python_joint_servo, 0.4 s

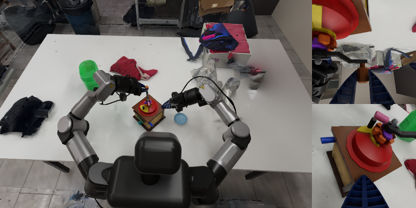R joints -82 -63 60 -74 41 -68 -10, 456 -47 138, -2 83 -56, 85 31 42, 0. L joints -84 63 -38 -86 -79 -68 103, 518 63 239, 42 -64 -65, 84 54 0, 20. Camera -130 -32 1051, 55 3 -83, 5 -100 0
right.servo_j([-1.430, -1.105, 1.046, -1.293, 0.718, -1.185, -0.177])
right.gripper.move(0.000)
left.servo_j([-1.462, 1.098, -0.664, -1.505, -1.378, -1.193, 1.803])
left.gripper.move(0.020)

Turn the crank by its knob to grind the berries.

right.servo_j([-1.431, -1.103, 1.051, -1.289, 0.723, -1.192, -0.177])
left.servo_j([-1.488, 1.061, -0.685, -1.499, -1.407, -1.181, 1.773])
left.gripper.move(0.000)
